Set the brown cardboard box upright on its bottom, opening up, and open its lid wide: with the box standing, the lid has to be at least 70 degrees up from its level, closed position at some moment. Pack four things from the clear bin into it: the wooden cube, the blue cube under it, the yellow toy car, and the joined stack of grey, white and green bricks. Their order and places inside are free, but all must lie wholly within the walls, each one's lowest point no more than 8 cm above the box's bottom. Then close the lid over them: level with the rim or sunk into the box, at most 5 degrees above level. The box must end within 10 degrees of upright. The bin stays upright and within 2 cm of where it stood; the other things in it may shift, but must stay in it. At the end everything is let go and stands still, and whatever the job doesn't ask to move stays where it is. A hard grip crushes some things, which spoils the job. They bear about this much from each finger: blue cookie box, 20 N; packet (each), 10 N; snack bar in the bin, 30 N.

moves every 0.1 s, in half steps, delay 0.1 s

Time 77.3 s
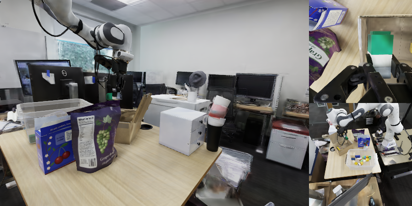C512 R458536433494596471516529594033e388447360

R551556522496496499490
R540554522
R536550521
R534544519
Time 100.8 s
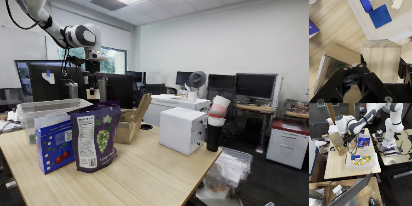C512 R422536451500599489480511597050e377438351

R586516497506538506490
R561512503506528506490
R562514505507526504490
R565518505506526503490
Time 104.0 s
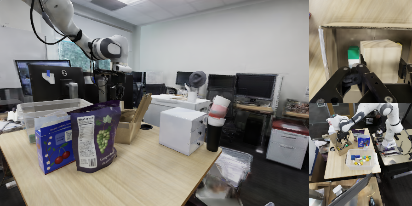C512 R452549447495600493514508599050e388447359

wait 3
R497528500
R496558499
R494574497
R491592492
R490596490
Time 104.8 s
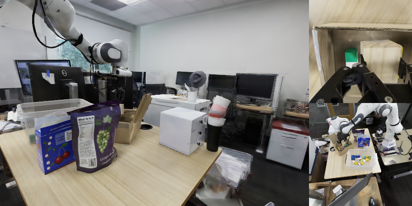C512 R452557448495600493513508599050e389449361

R490586487
R490576487
R491562489
R491550489
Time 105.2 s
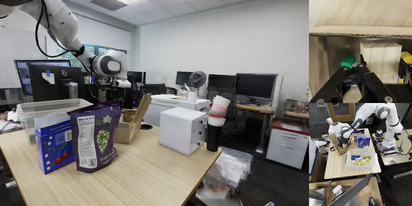C512 R452570447495600493514508599050e391453364

R491540489
R493526490
R493522490
R493520490
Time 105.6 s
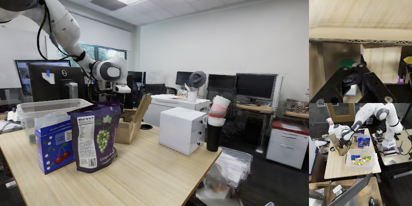C512 R451575447495600493514508599050e392455366

R493522490
R493522487
R493524487
R493524487
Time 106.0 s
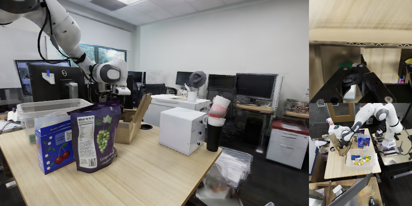C512 R451578447495600493514508599050e392456366

R494518489
R493510490
R493506490
R493502490
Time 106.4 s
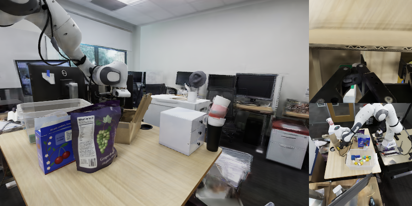C512 R451580447495600493514508599050e392457367

R493502490
R493502490
R493502490
R493502490
R493500490
R493500490
R493500490
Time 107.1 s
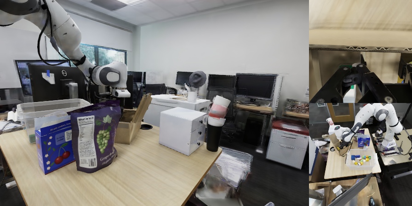C512 R451580447495600493514507599050e392456366

R494500492
R497500494
hold
hold
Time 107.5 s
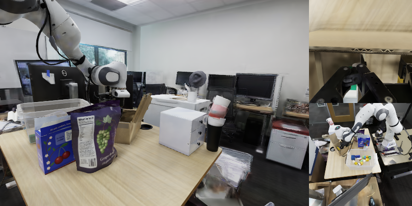C512 R451580446495600493514507599049e392456366

hold
hold
R500498500499502499521
R500498500499502499521
R501460501499502499521
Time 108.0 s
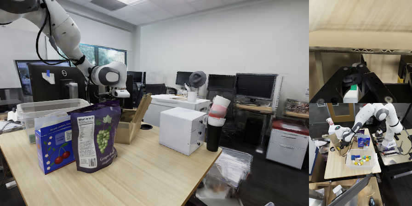C512 R450580446495600493514508599057e392455366

R503420506500502500513
R506376508
R509348511
R513332510
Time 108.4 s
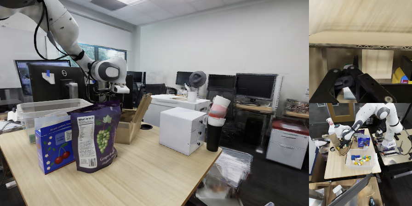C512 R449569446493600494513507599070e390451362

R516332510500502494500
R509336508504512487500
R499342507508524483500
R465360502515534479500
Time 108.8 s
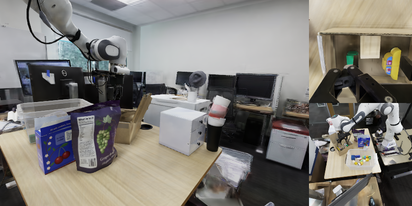C512 R450544448495600498517503599070e386443354

R435376495518540476500
R415414487519538477500
R405444483521538479500
R419470480520532480500
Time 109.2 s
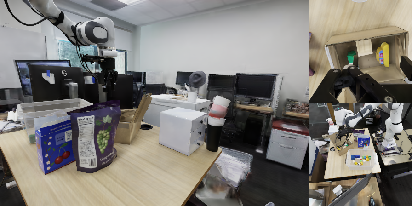C512 R438529449504600506534493594070e378434344

R422490480520532480500
R423502484522534480500
R431504488521530481500
R426512493522530483500
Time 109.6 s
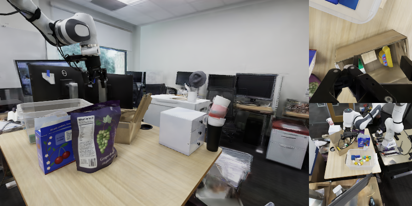C512 R425530447514598513546482587070e372429334

R426516495522532483500
R432518498522530483500
R432526501524528484500
R434534505524528484500
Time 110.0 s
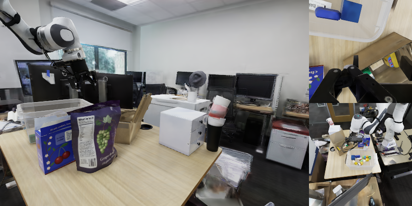C512 R414535445524595518556471578070e369427329

R434540508524530484500
R439550514522526486500
R447558521522524488500
R454566525521522490500
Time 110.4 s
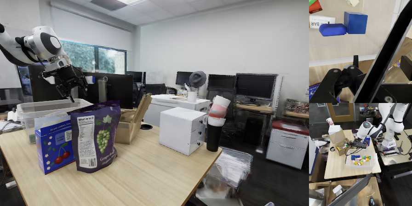C512 R404544444534591522562460568070e367427329

R472550529517516494500
R481558537513512498500
R492566543511508497500
R496574547510506496500
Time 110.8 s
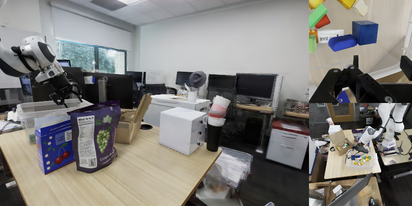C512 R399554443536591523566458563070e366429334

R499562547510504493500e412536587
R505560549510504493500e404542590
R512550554511504491500e404546585
R519538555510500490500
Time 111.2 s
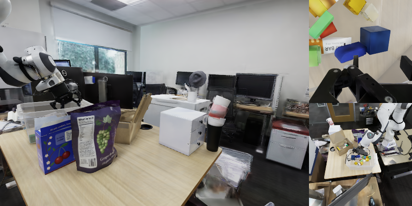C512 R397563444535591522568459561070e361432342

R525528552507498490500
R526516551507496490500
R523506551507496493500e452534543
R520502551507496493500e454532539
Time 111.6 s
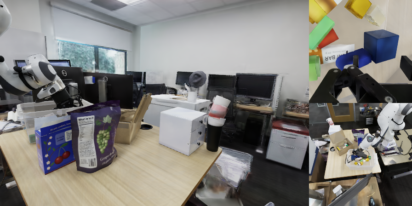C512 R398571445537590523568457560070e352437350

R519500549507496493500
R515500548507496493500
R515500548507496493500
R513496546507496493500e462528527
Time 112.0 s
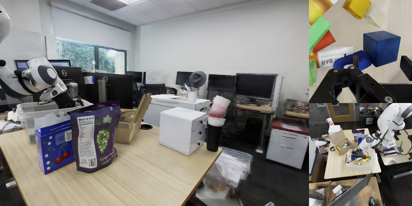C512 R400573447537590523568457559070e349439353

R510494544506496494500e465524525
R510492541504496493500
R509488539506496491500
R510486538506496491500
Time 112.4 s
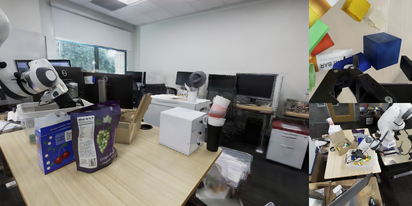C512 R400575447536590523568457559070e347441354

R510482538506496491500
R509484534504496493500
R505490524
R502496513
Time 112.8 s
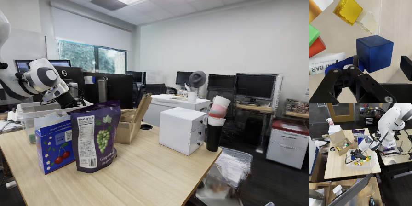C512 R401572451539588526566454559070e345442355

R500500506
hold
hold
hold
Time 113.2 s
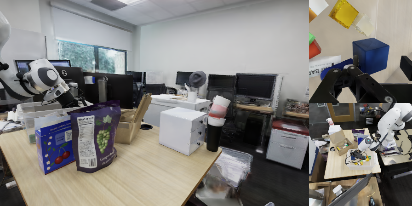C512 R401573452540588526565453560070e344443356

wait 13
R506510503
R511522508
R513528510
R513532513
R512534514
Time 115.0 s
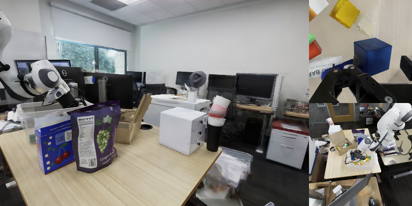C512 R402575452538589526567454559070e345443357

R509536514
R507536515
R507536515e476536536
R507532515497498500500e488528530
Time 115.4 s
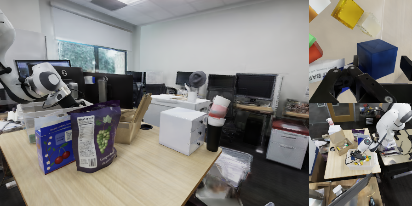C512 R402578452537589526567455559070e346445359

R504526513494498503500
R502520510489498509500
R500514503482498513500
R496508496475500520500
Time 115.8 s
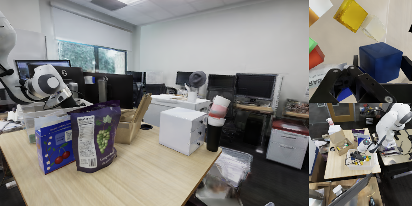C512 R402581452534591523568459561071e348446361

R489496492472500526500
R483488492473500527500
R483486489476498527500
R484490490478498523500
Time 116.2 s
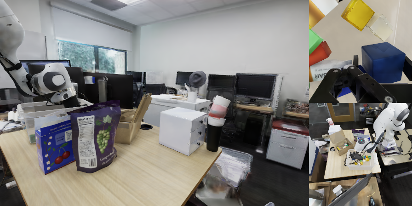C512 R400581451522597511572476565070e355444361

R486494489479498521500
R484498487478500523500
R486502489480500517500
R490506493486500512500
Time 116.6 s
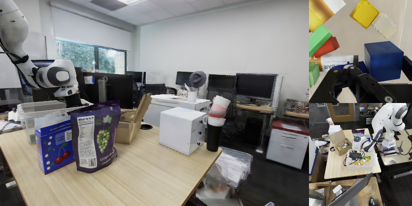C512 R398579449512599503574489566070e360442359

R494508494492500506500
R494510494494500503500
R497510494493500502500
R497510494493500502500
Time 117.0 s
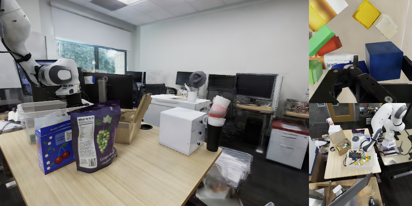C512 R398579449510600501574492567070e361442359

R499510496
R501508499
R503508500
R503508503
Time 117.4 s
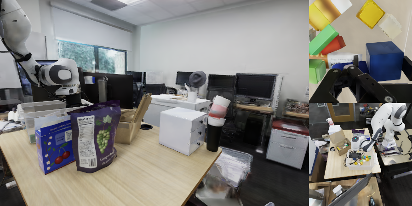C512 R397579448509600499574494567070e361443360

R503508503
R504506504
R503502503
hold
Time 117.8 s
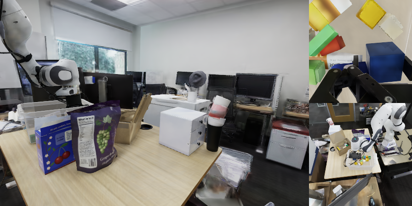C512 R397580448509600498574494567070e361443360

hold
hold
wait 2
R501498499500500500460
R501498499500500500460
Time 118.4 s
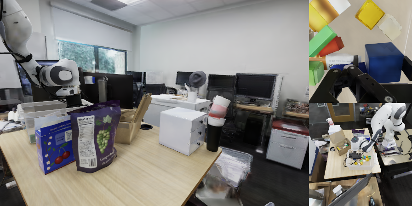C512 R397580449509600499574494567068e361443361

R500498500500500500460
R499500499500500500460
R499500499500500500460
R499500499500500500460
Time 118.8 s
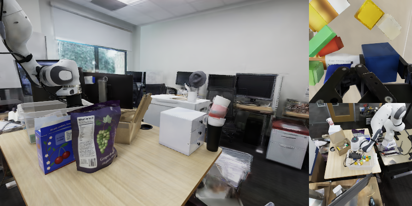C512 R397580449509600499574494567053e361443361

R499500499500500500460
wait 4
R493472499
R490444499
R482412499
R479386499501498499490
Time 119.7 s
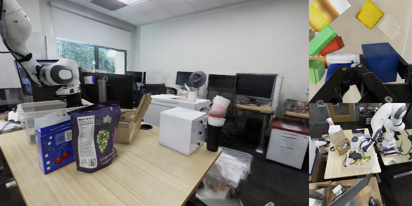C512 R397576449509600498573494568053e361441358

R475362498501492499490
R470348493501488499490
R480342492501484499490
R491340489501480499490
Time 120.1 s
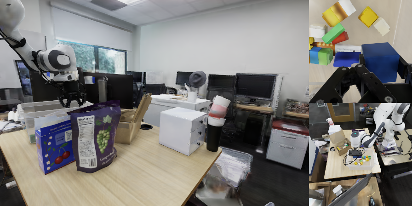C512 R393557450509600499569494573053e362435348

R528354485500478500490
R559366485500474500490
R582398485500474500490
R592426486500474497490
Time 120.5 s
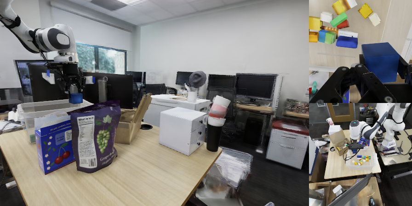C512 R399536449508600501560494580053e365431339

R592446489500476497490
R592460492500476497490
R590466493499476499490
R592470495499476499490
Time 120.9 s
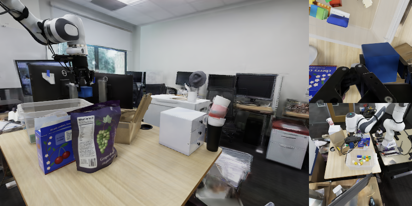C512 R413529447509600503550493586053e368430336

R595476497499478499490
R595484500500478500490
R596492504499478501490
R598500506497478500490
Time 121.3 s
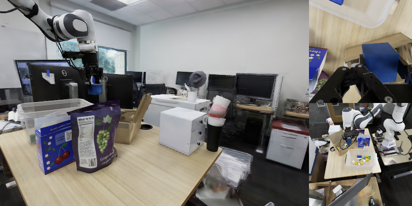C512 R427526444509600504540493592053e371430337

R599506507499478499490
R601510509499480499490
R599518510499480499490
R601524511499480499490
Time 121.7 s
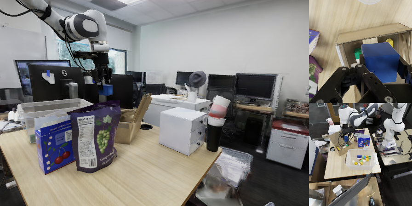C512 R441526443508600504530493595053e373432341

R601528511499480499490e532532556
R598538511499482499490e536536557
R594548513500484497490
R585552516501486499490
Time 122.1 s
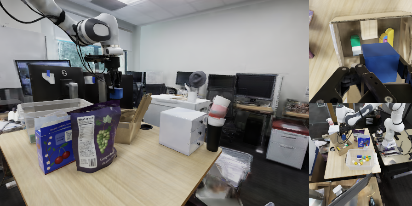C512 R455531441507600504521495598053e377436347

R564542520503488497490
R547544523503492497490
R533542524503494497490
R524540524503494497490
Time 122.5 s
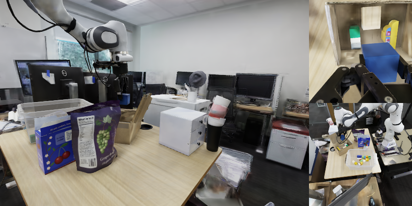C512 R462538440507600504517495598053e380439352

R524538521503496497490
R523532519
R521526518
R521522518
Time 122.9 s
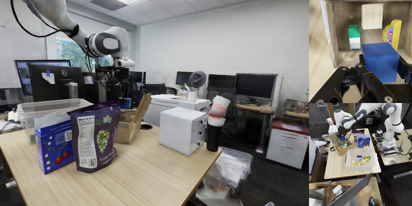C512 R464543441507600503516496599053e381441355

R521520518506496497490
R520520517506496497490
R520520517
R516516515
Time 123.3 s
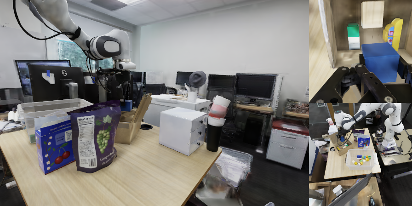C512 R465546441507600504514495599053e382442356

R513510515
R512506517
R512504517
R512502517
